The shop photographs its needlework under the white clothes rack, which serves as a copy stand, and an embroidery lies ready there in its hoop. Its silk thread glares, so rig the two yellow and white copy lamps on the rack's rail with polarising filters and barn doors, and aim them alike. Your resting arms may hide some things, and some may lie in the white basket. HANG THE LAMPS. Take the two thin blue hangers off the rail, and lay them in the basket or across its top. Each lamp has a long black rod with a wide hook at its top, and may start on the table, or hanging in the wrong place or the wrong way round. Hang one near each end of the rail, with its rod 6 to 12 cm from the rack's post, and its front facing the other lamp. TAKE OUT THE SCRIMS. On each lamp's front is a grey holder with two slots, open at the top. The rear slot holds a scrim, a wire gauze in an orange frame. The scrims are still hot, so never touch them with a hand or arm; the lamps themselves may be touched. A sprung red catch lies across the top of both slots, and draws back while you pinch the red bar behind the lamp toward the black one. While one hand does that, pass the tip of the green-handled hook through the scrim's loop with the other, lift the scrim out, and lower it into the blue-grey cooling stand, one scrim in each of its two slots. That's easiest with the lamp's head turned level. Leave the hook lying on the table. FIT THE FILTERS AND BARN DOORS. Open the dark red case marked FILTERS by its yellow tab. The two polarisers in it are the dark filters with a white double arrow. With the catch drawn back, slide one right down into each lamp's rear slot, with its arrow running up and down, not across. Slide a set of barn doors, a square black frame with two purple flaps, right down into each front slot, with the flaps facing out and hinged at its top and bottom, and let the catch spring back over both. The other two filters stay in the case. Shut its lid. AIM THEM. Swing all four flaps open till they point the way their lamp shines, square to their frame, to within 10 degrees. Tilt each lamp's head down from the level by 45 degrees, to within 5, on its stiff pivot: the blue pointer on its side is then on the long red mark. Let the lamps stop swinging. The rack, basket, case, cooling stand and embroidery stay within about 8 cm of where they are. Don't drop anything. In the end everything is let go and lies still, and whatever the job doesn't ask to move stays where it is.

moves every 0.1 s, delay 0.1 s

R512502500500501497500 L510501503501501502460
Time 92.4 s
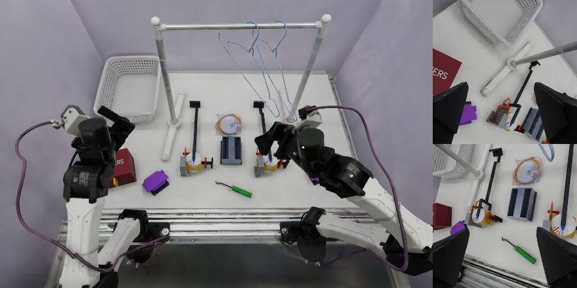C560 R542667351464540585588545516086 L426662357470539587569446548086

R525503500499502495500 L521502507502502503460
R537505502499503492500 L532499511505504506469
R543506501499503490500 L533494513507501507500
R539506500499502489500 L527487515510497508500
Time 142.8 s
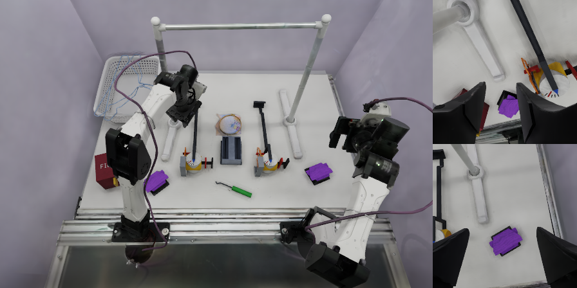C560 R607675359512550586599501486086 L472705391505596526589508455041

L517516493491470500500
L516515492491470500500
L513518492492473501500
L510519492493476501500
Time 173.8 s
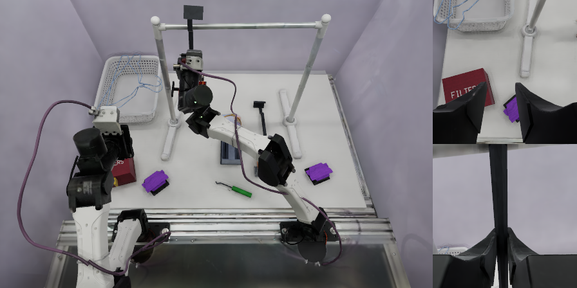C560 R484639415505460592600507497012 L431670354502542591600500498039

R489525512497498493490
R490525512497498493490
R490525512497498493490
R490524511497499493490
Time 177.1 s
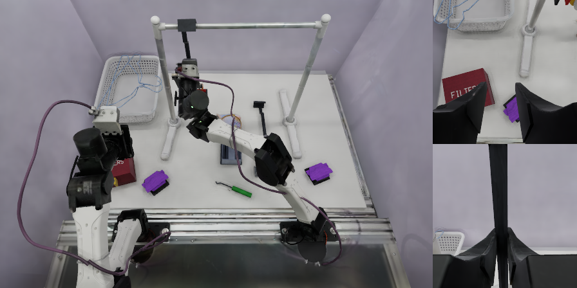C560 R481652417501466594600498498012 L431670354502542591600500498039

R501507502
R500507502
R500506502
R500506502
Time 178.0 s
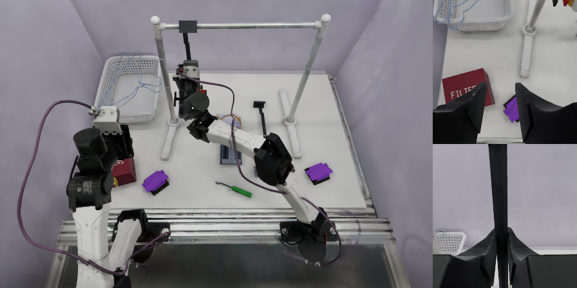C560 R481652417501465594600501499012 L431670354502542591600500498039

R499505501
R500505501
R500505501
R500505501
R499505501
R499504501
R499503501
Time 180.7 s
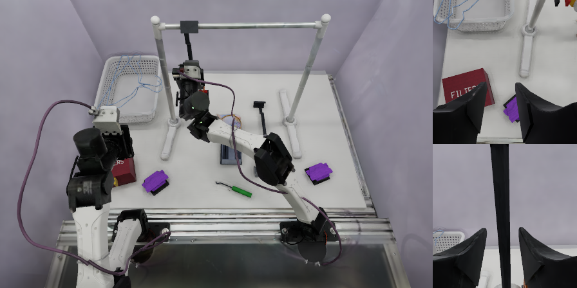C560 R482653418502466594600500498042 L431670354502542591600500498039

R499515468
R499516456
R504499458
R517487459499501507500
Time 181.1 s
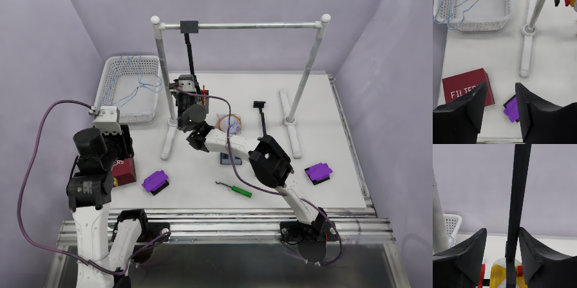C560 R478667410498470595600490499042 L431670354502542591600500498039

R527485462494501509500
R529484471494502509500
R535489482490502510500
R538500492485503508500
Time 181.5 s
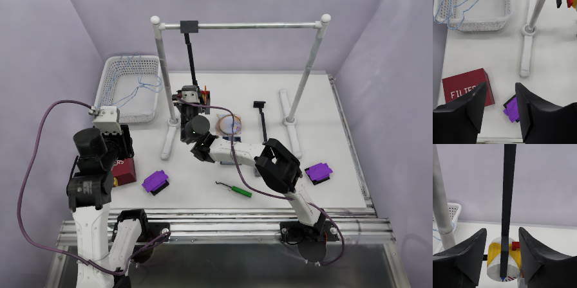C560 R484665402500474597600495499042 L431670354502542591600500498039

R537512497483503505500
R539516496479502504500
R540521495476500505500
R543525492472500504500
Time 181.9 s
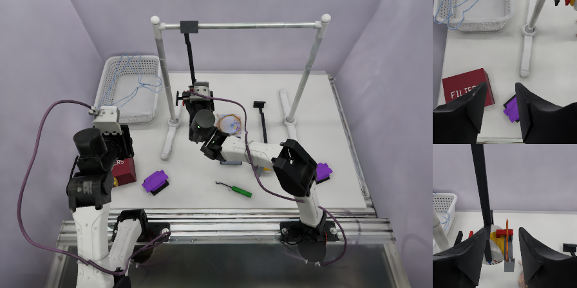C560 R493669401501491600600497499042 L431670354502542591600500498039

R544524489471499506500
R544529487469499505500
R543534485468499504500
R543537484467499503500
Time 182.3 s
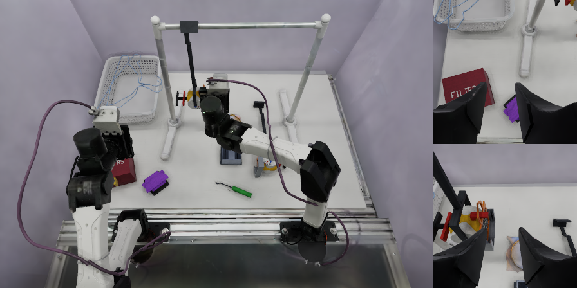C560 R505675400500518598600500500042 L431670354502542591600500498039

R543533482468499504500
R543527481469500505500
R543521480471500506500
R541517480472500506500
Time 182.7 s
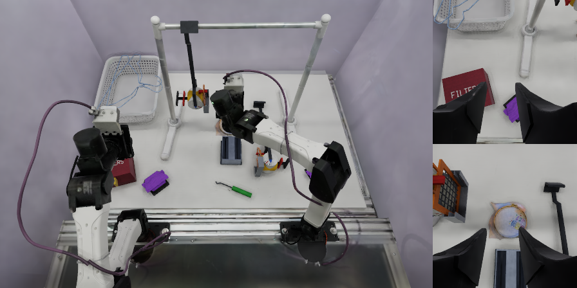C560 R518687398501548588600499499042 L431670354502542591600500498039

R541517480472500506500
R538519481472499504500
R536521481472498503500
R524514483479498503500
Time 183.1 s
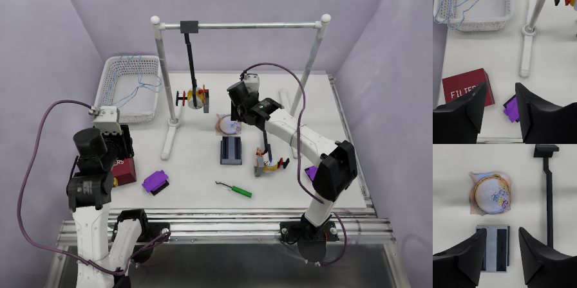C560 R531695395500570571600501499042 L431670354502542591600500498039

R525516483479498502500
R527519484477498502500
R521516487481498501500
R527519488479499501500
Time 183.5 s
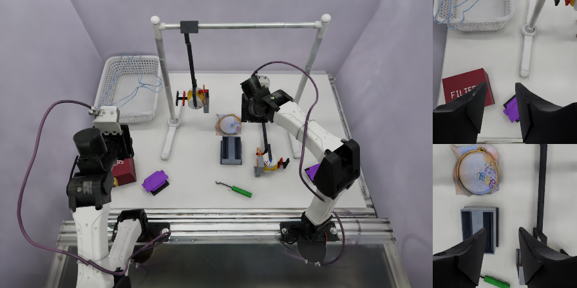C560 R539700393497583556600504498042 L431670354502542591600500498039

R530522486477498501500
R534523484473497501500
R536524484472497501500
R527518485478498501500
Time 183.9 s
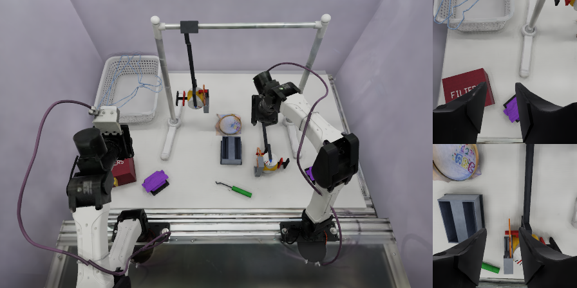C560 R549707392496593536600506496042 L431670354502542591600500498039

R521517483481497501500
R515515483484497501500
R514514486485497501500
R515514489486498501500
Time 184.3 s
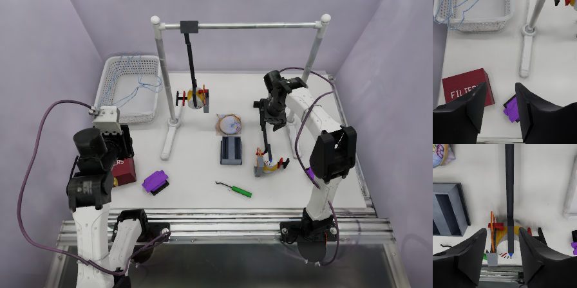C560 R555713389494598520600506497042 L431670354502542591600500498039

R511513492490499500500
R505510493495499500500
R500507494
R498508494
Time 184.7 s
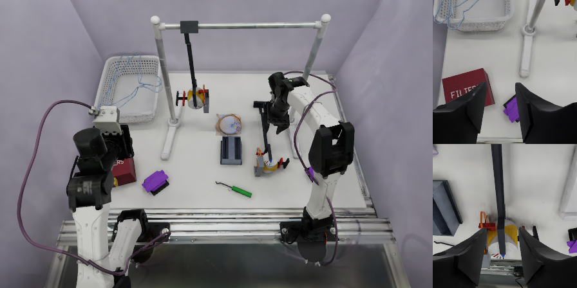C560 R558716389494599514600507496042 L431670354502542591600500498039

R498511494499499499500
R497513494
R497512494
R497509494
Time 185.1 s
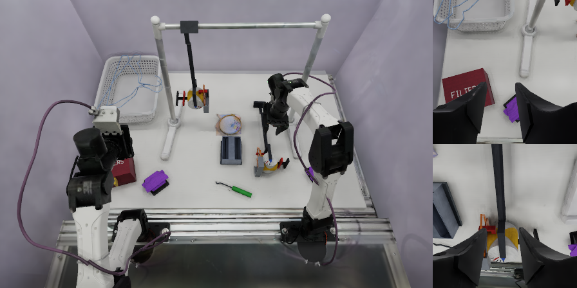C560 R558718389494599514600507496042 L431670354502542591600500498039

R498506494
R499505494
R500504493
R500505493
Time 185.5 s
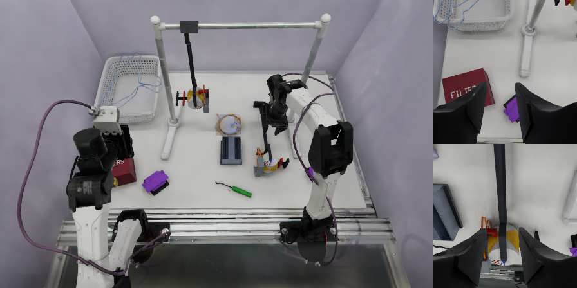C560 R557719389493599515600507497042 L431670354502542591600500498039

R500504493
R500501496
R500499498
R501498499
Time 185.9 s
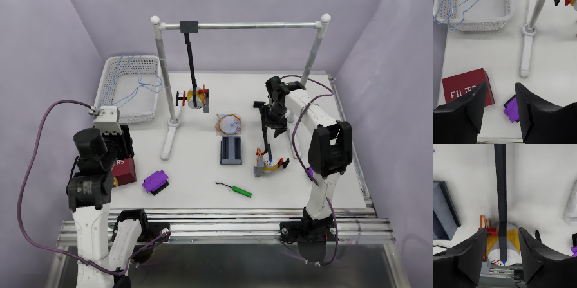C560 R557720387494599513600507497042 L431670354502542591600500498039

R501498499
R501498500
R501498500
R501498500
R501498500
R501498500
R501498500
R501498500
R498507501501501498500
R495515502502501497500
R494525504502501497500
R494529507503500498500
R495528511503501498500
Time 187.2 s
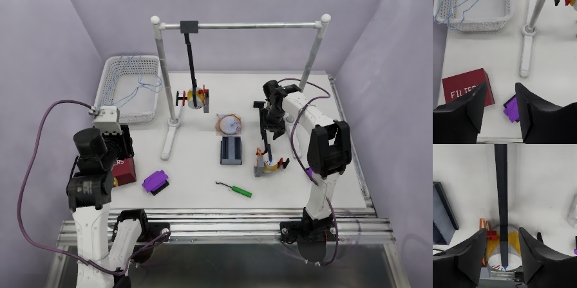C560 R556725386496599513600505497042 L431670354502542591600500498039

R497527512503501498500
R497522511
R499524508
R501524506499500499500
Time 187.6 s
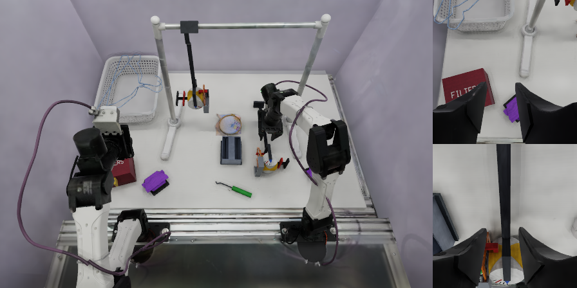C560 R555729388496599516600505497042 L431670354502542591600500498039

R501524506
R502524505
R503523505
R504523505498500500500
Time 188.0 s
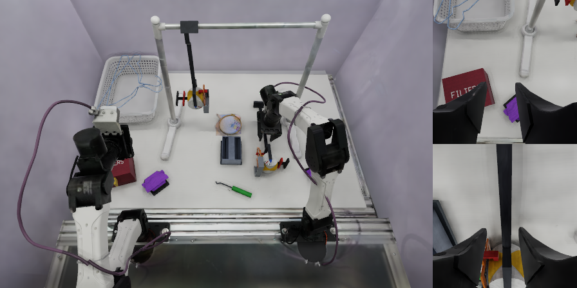C560 R555732389496598517600505497042 L431670354502542591600500498039

R504521505
R503519504
R502516503
R502515502
